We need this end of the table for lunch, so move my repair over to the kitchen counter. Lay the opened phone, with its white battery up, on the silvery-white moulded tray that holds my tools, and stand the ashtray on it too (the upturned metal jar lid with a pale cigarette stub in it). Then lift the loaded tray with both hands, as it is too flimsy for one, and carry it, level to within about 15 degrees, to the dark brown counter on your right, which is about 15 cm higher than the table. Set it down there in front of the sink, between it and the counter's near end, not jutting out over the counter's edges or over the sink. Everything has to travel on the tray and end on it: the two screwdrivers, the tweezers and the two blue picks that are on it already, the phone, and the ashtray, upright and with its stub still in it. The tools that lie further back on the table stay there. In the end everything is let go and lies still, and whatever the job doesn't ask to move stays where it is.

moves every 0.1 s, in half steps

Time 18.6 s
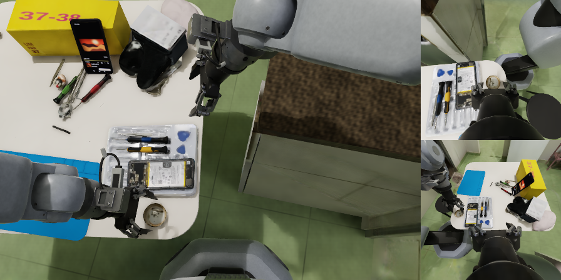C572 R484670332453588499499500600090e586565287 L461710270538592496490500401074e398556267

L505518497
L502510501
L501508502
L499504502501500502460
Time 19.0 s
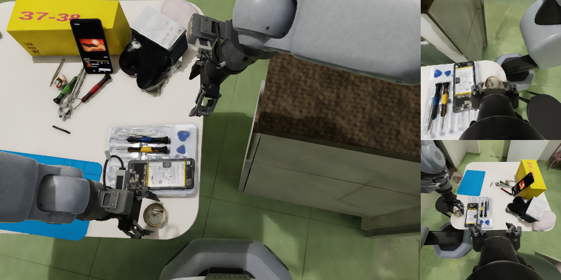C572 R484670332453588499499500600090e586565287 L462712270538592496489500401068e398558269

L499502502501500502460
L499502502501500502460
L498502501500500500460
L498502499500500500460
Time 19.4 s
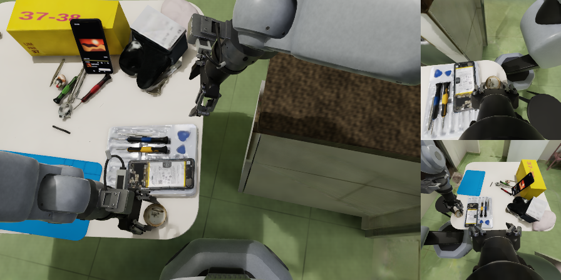C572 R484670332453588499499500600090e586565287 L462712270538592496489500401056e398558269

L498502499500500500460
L498478501
L498454501
L493432514
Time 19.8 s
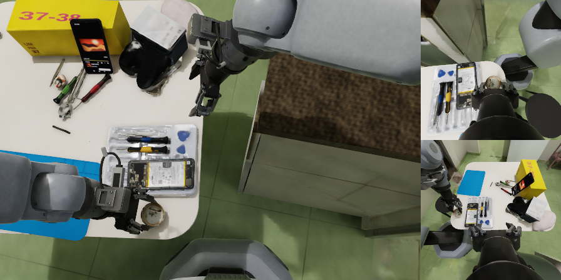C572 R484670332453588499499500600090e586565287 L461706270538592495490499401056e398553265

L481426523
L485454522
L497484511
L502498499
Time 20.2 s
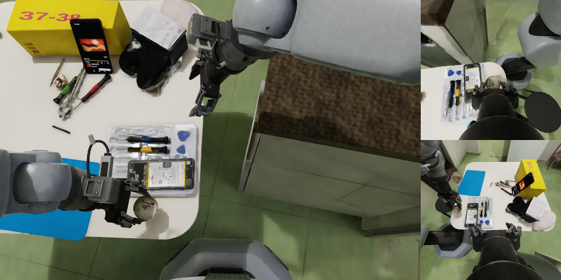C572 R484670332453588499499500600090e586565287 L459699273538593496490500401056e399546257

hold
R496506501500500500479 L494498508500498500490
R494510500500500500479 L486496516
R491514498500500500485 L479496524
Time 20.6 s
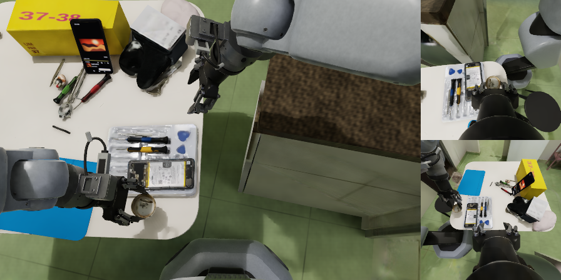C572 R484671332454589500499500600071e585565288 L457698275538593496490499400056e399545257

R491514498e484492502 L480498526500496500490
R491514496e482490503 L480498526
R496512501 L480498526502496499490
R496512501 L480496526
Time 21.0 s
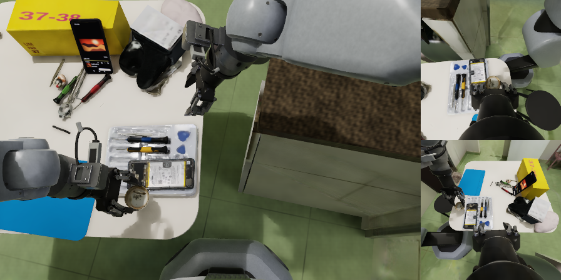C572 R482674332453588500499500600070e583565288 L453698280538593497493500400056e399545256

R494512500 L483496521
R493514498498500501479 L483498523500496500490
R493514498498500501479 L481500523
R493514498500500500485 L479502524
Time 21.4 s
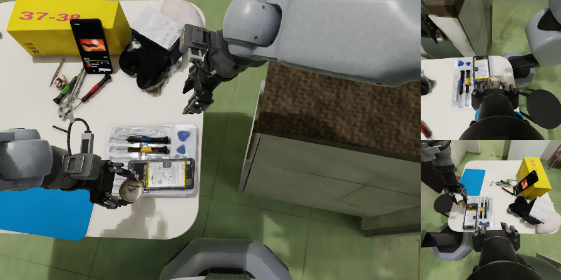C572 R481676332453588499499500600052e582566289 L450698283537593497495499400056e398545255

R493514498 L479502524500496500490
R493514496 L479502522
R493516496e487502505 L481502522501496498490
R491514496e487502505 L481502522
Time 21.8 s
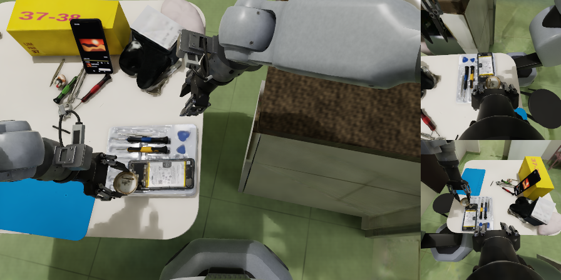C572 R479679331453588499499500600049e580567290 L445698288538592499497500400056e397546256

R496514499 L482502519
R494512500500500500479 L483502521500498500490
R493514498498500501479 L481504522
R493514498498500501486 L481504523500496500490
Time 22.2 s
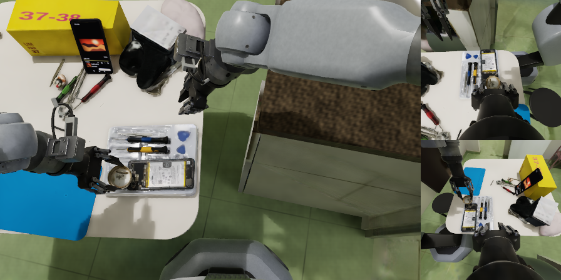C572 R478681331453588499499500600030e578568291 L441699292538593499499500400056e396547256

R493514498 L481504523
R491514498 L483504523
R493512498 L485504521500498500490
R494510500 L486504518500496500490
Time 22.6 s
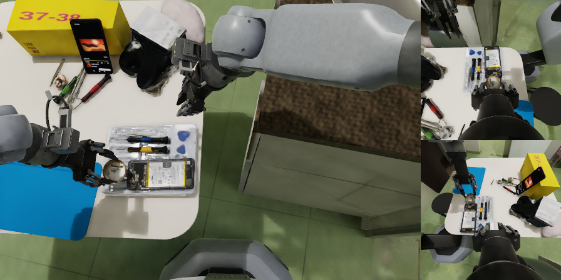C572 R476683331453588499499501600029e577570292 L438700296537593500501499400056e396549257

R494510500 L488502518
R494510500 L489502515
R496506499 L493502512
R496508499 L498506507
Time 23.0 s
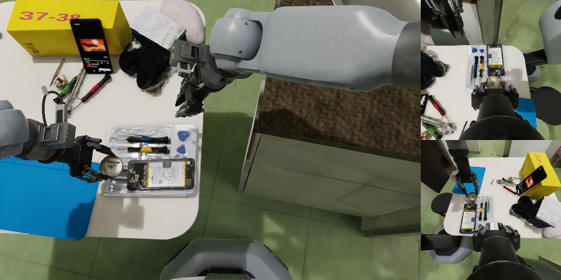C572 R475685331453588499499501600029e576571293 L436700299537593500501499400056e396550258

R493510498 L499510504
R493512496 L501512502e490514501
R493512498e503516505 L499510504e490512501
R494510500e503518505 L499510504
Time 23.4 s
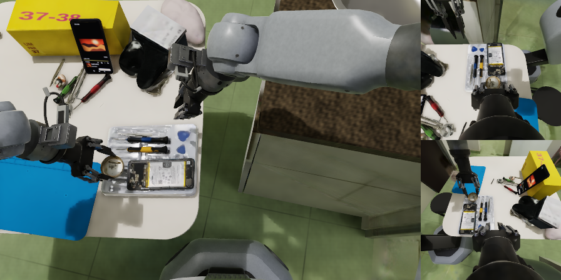C572 R474687330453588499498501600029e575573294 L435703299537593500501499400056e394552259

R494508500 L499508504
R494506502 L499508504
R496506499 L499506504
R496506499 L499508502
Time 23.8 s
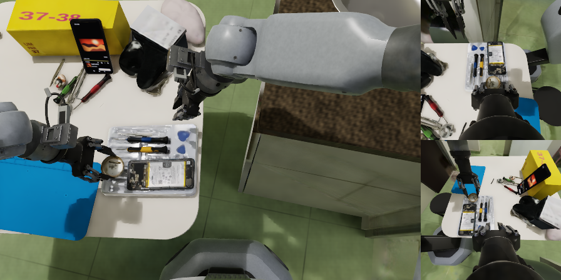C572 R473688330453588499499501600029e575575294 L435704299537593500501499400056e394553260

R496508499 L501508502
R494508500 L501508502
R493508498 L502508501
R494508500 L502510501
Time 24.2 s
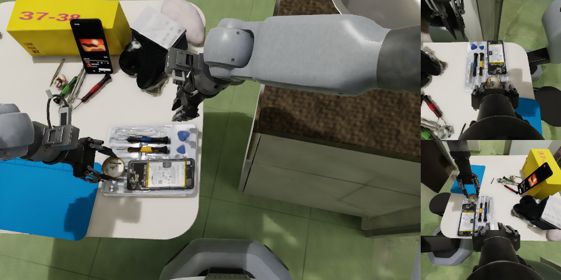C572 R472690330453588499499501600029e574576295 L435706299537593500501499400056e394555261

R493508498 L501510502
R496504499 L501506502
L501502502501498498514
Re509510502 L501504502501498498513
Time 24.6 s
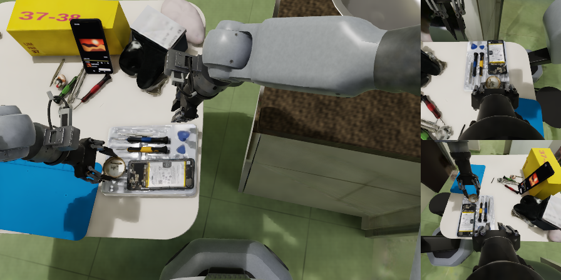C572 R472691330453589499499501600029e574576295 L435707300538593500502499400061e394556261

Re509510502 L500502500500500500511
hold
hold
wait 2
L501488502
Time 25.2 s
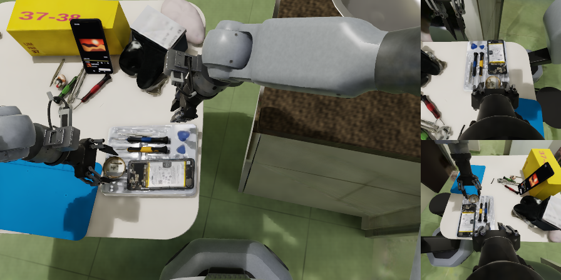C572 R472691330453588499499501600029e575577295 L435707300538593500502499400068e393555261

L501476502
L501470502
L499472498
R494506500 L496480486500500500478
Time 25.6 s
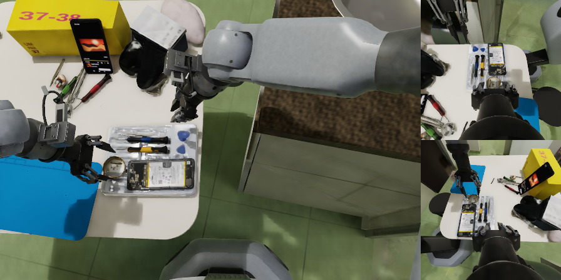C572 R472691330453588499499501600029e575578296 L435702300538593500502500400065e394552258

R489510499 L494488477499500498478
R487512497 L494492470499500496485
R489510497 L497494474
R489508497 L498494476501498498500
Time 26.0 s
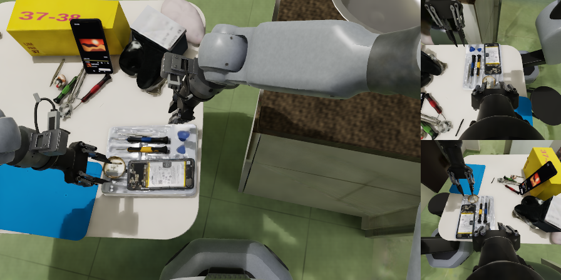C572 R470693329453588499499501600029e573579296 L434700295539592500502499400046e393550255

R491506498 L499494482
R491510498 L499500482499500496472
R491512498 L500502484499500496472
R491514496 L496504485499500498481
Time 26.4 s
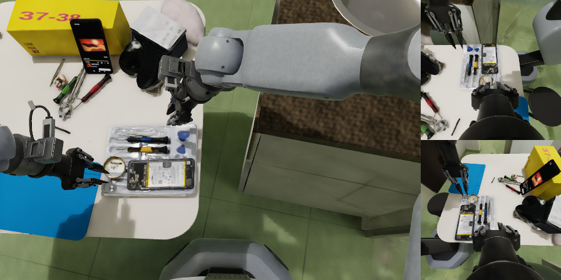C572 R468695329453588499499501600029e572581297 L433700291540592500502499400021e392550252

R493512498 L498502486
R493512498 L501502487
R494512500e501518504 L501502487
R496510499e503518503 L501502489501500496500
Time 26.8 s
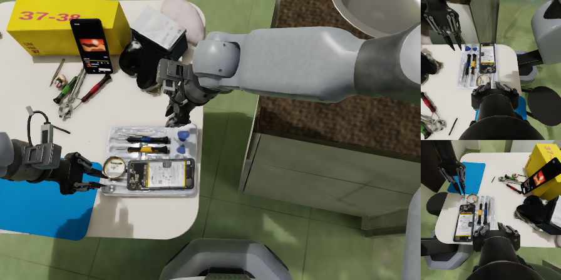C572 R467697329453588499498501600029e571583298 L432701289541591500501499400018e391550251

R494508500 L501502489
R494506500 L497502490
R496508499 L500502492
R495508497 L502502491
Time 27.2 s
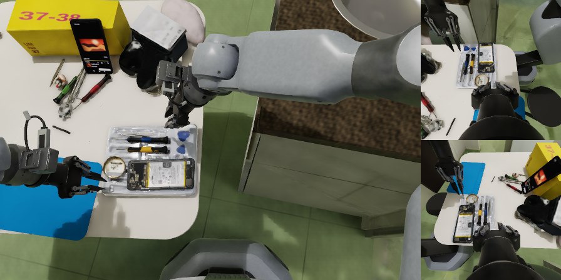C572 R466699329453588499499501600029e571585298 L432701287541591500501500400018e390550250

R496508499 L501502489
R494510500 L501502489
R494510500 L502502491
R496510499 L502502491
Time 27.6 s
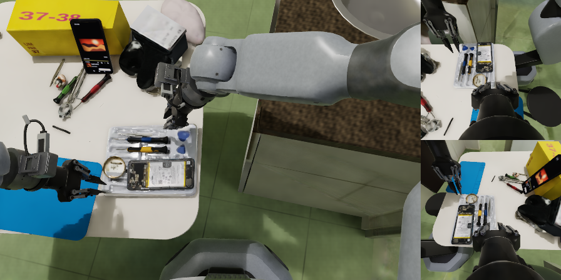C572 R465700329453588499499501600029e570586298 L431702285541591500501500400018e390550249

R496508499 L499502490499498496500
R498508499 L502500491
R499506498e504510501
Re506508500
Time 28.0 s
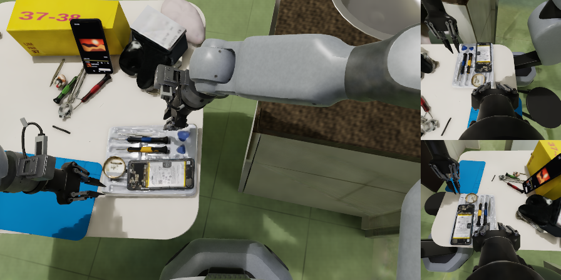C572 R465702328453588499499501600029e570587299 L431702284542591500502499400018e389550249

hold
hold
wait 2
R496506501 L504506501
R494512502 L506512500
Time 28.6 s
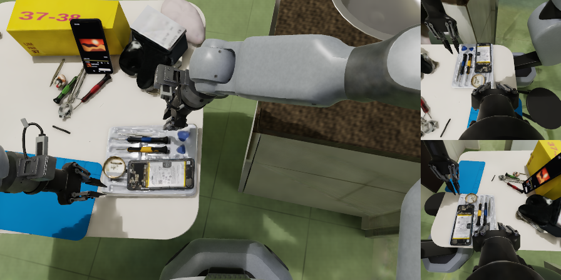C572 R465702329453588499499501600029e570588299 L432702284543590500502499400018e389551249

R494516500 L504516501
R496514499 L502516501
R496514501 L501514504502502501500
R496512501 L501512504
